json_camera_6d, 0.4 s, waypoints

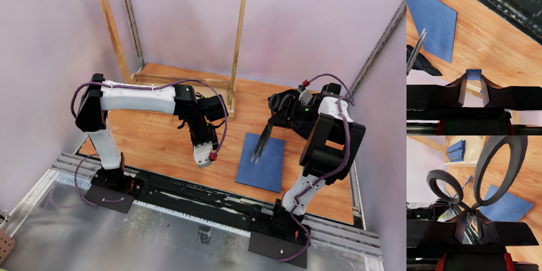R 265 -56 879, -67 -11 73, 66 36 66, 25. L 18 24 848, 28 61 74, -95 28 13, 35. Camera 810, 0 -64 -77
{"right": {"position": [0.265, -0.056, 0.879], "rotation": [0.334, -0.927, 0.168, 0.661, 0.358, 0.660], "gripper": 0.025}, "left": {"position": [0.018, 0.024, 0.848], "rotation": [0.126, 0.745, -0.655, -0.952, 0.277, 0.133], "gripper": 0.035}}

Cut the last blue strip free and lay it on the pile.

{"right": {"position": [0.261, -0.029, 0.888], "rotation": [0.372, -0.844, 0.386, 0.793, 0.505, 0.340], "gripper": 0.000}, "left": {"position": [-0.057, -0.084, 0.836], "rotation": [0.614, 0.700, -0.365, -0.774, 0.625, -0.104], "gripper": 0.020}}
